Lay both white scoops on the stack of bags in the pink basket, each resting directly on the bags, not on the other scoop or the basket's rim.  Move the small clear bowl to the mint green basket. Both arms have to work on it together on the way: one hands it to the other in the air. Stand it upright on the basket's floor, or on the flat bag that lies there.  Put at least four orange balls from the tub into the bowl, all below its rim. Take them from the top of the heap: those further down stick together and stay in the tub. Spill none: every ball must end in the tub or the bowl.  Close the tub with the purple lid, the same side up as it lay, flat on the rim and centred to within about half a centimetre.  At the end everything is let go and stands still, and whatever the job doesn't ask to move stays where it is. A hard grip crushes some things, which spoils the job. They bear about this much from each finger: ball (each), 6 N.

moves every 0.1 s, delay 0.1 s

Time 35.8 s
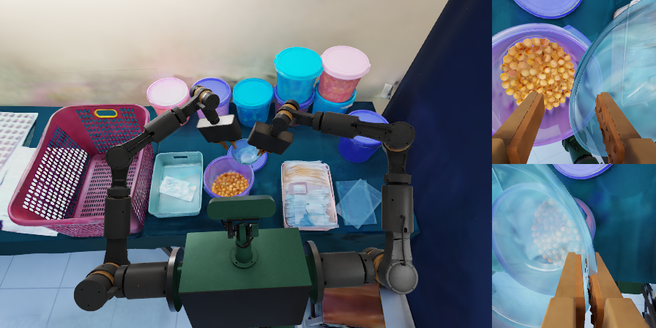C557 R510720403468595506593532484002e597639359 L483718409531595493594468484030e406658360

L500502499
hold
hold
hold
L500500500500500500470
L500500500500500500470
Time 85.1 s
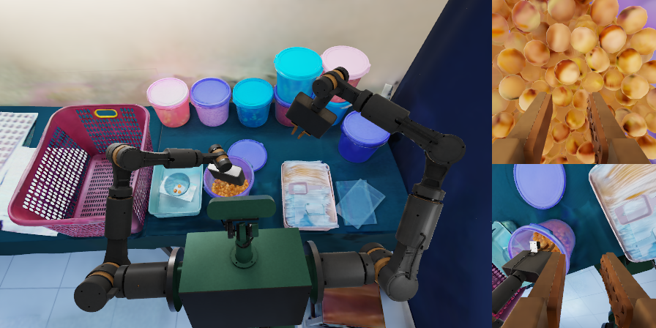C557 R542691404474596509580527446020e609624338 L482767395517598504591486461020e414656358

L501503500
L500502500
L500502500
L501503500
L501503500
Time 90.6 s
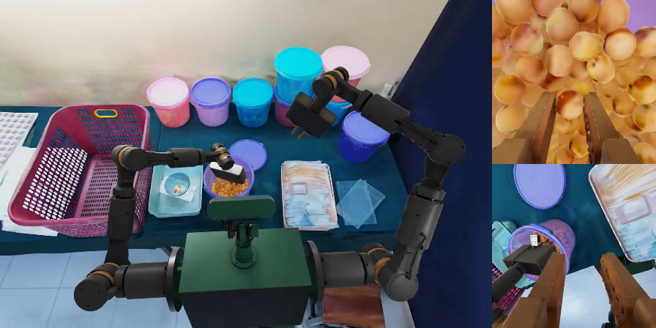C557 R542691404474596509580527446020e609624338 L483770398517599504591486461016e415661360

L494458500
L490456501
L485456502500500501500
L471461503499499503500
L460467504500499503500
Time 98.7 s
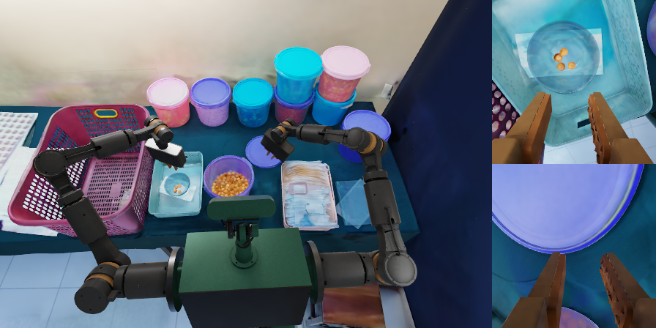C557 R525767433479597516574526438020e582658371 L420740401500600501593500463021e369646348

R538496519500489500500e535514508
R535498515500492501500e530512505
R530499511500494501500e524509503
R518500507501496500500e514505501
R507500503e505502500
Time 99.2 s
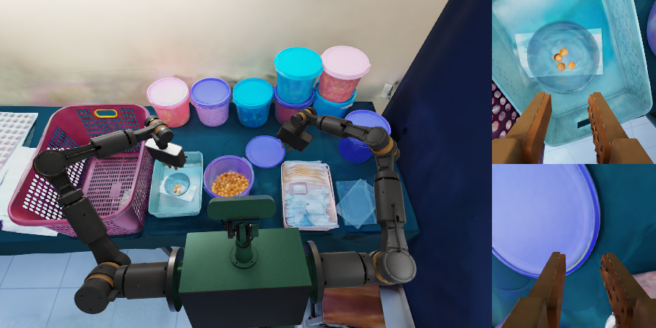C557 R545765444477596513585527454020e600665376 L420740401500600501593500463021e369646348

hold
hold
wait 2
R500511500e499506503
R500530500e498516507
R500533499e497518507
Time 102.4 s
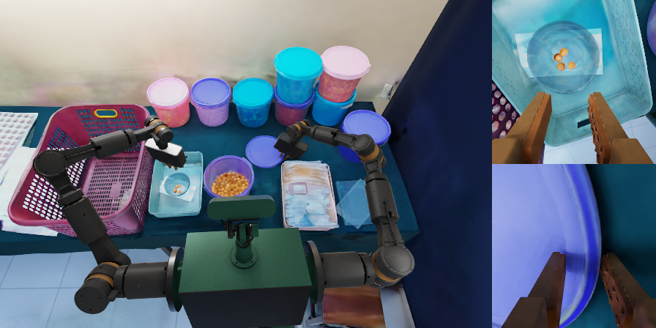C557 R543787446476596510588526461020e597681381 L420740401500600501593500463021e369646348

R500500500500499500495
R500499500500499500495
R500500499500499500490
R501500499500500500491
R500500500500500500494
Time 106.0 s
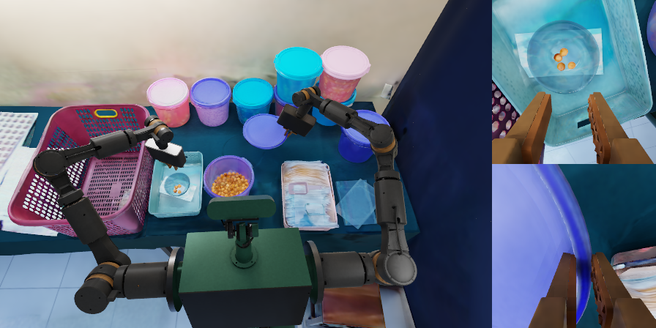C557 R543740444476597510588526461008e598657372 L420740401500600501593500463021e369646348

R477469471e489467479
R487482483
R498495497
hold
hold
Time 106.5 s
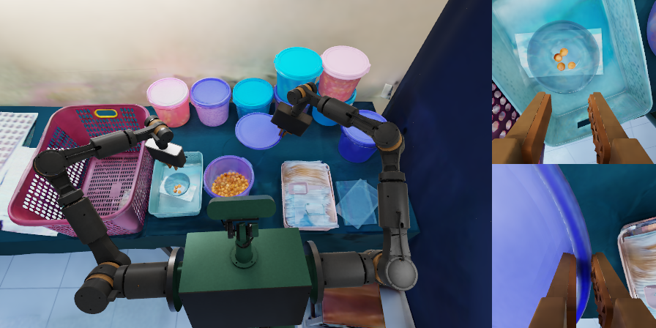C557 R535729435476596510589526462008e595647365 L420740401500600501593500463021e369646348

hold
R494500496e497499499
R480501486e492494496
R463503471501500499500e487489491
R451505457e484484487
R448508445501499499500e482482484
R450511435e481480481
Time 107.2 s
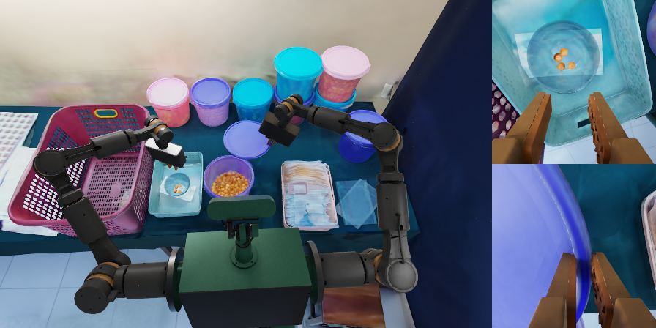C557 R519731421476596512588526461008e590642361 L420740401500600501593500463021e369646348

R458514431e482481481
R468514436e483484482
R480513447499499500500e487488485
R490509467e492493491
R498504488e497498497
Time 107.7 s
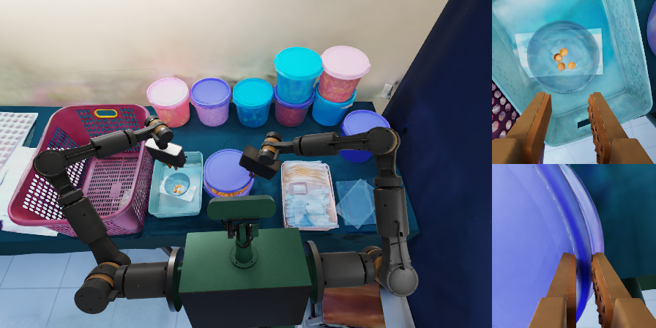C557 R502738389476597510589526462008e582634353 L420740401500600501593500463021e369646348

hold
hold
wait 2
R500502500e500502502
R502507501e500503503
R502508500e499502502
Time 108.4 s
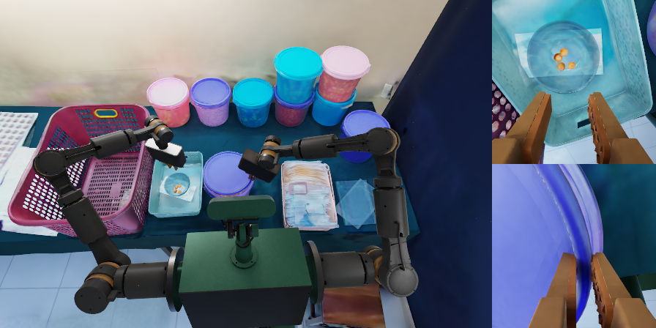C557 R502739387476596511589526462008e581634352 L420740401500600501593500463021e369646348

R502504500e499501501
hold
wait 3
R500501499e500501501
R500501497e499500500
R499501497e499500499
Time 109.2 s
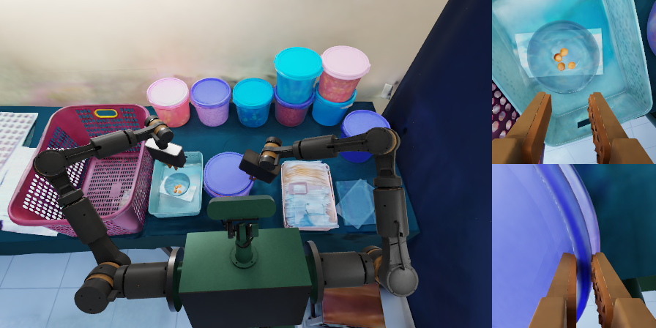C557 R502741387476597511589526462008e581634352 L420740401500600501593500463021e369646348

Re499500500
hold
hold
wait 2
R500500500499500500514
R500500500499500500512
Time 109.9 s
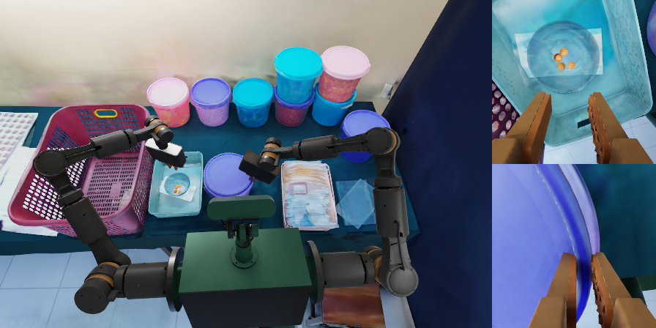C557 R502741386476597511589526462011e581634352 L420740401500600501593500463021e369646348

R500500500500500500506
hold
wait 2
R502494499
R503487498
R507478501
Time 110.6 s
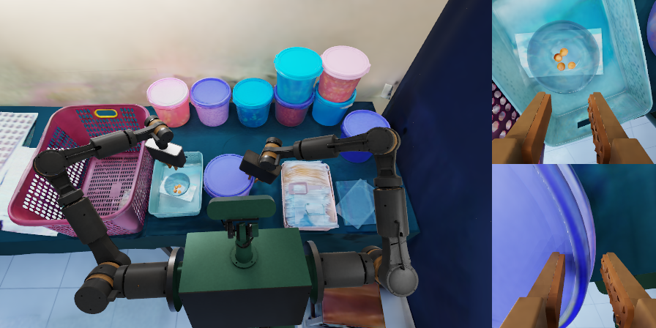C557 R503741386477597510589525462020e582634352 L420740401500600501593500463021e369646348

R510473503
R517473512
R523474521
R525475524
R525475524e517497496
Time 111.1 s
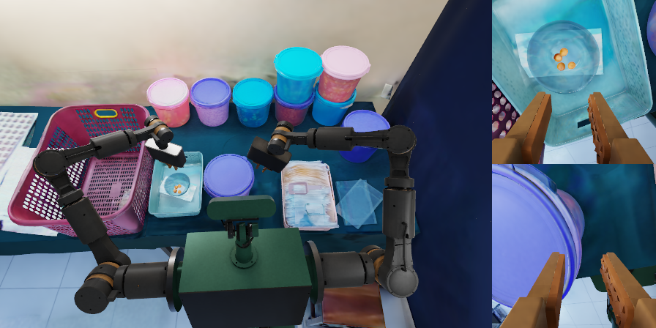C557 R512726392477597510589525462020e592632351 L420740401500600501593500463021e369646348

R514486514e507496495
R503496504
hold
hold
hold
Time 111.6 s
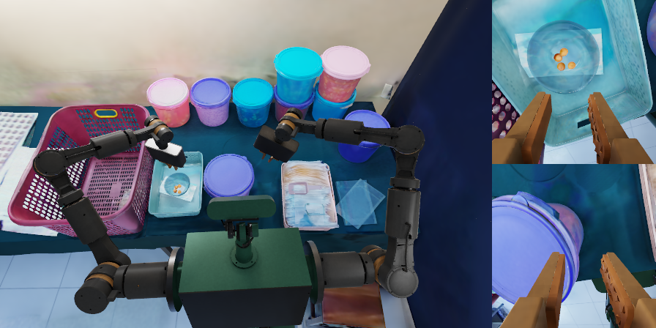C557 R517721398476596511589526462020e596631350 L420740401500600501593500463021e369646348

hold
hold
hold
hold
hold
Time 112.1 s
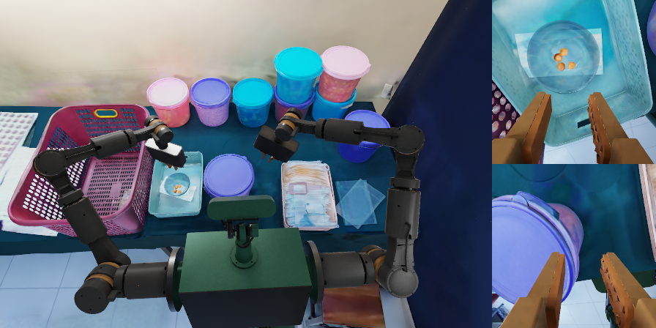C557 R517721398476596511589526462020e596631350 L420740401500600501593500463021e369646348

hold
hold
hold
hold
hold
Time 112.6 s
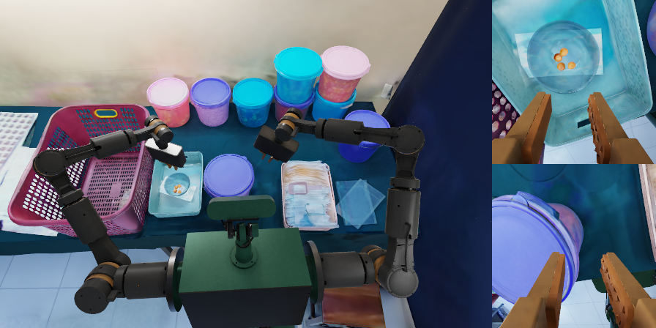C557 R517721398476596511589526462020e596631350 L420740401500600501593500463021e369646348

done
